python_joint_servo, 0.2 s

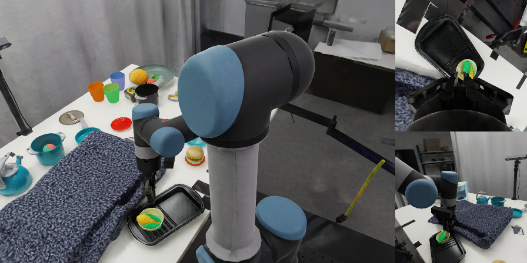R joints -206 -83 131 -125 -81 124, 395 -4 100, -13 23 -96, -46 85 27, 16. Camera -49 472 892, 38 -67 -64, -87 -50 0
arm.servo_j([-3.600, -1.452, 2.289, -2.185, -1.422, 2.172])
arm.gripper.move(0.016)

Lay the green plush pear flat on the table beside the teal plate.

arm.servo_j([-3.602, -1.490, 2.273, -2.143, -1.420, 2.169])
arm.gripper.move(0.050)
